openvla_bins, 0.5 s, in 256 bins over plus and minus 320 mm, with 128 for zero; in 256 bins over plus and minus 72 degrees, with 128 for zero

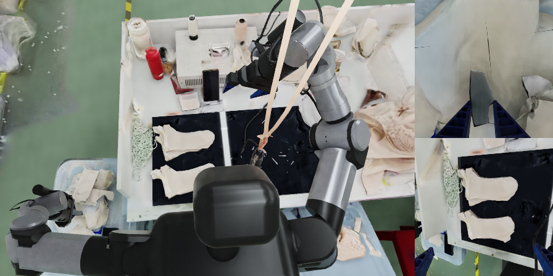R 99 -142 924, -47 23 85, 88 9 46, 103. L -574 318 1250, -14 31 94, 2 -95 32, 25. Camera 1214, -2 -40 -92

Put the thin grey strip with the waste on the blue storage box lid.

128 128 128 128 128 128 255 128 130 132 128 128 128 0
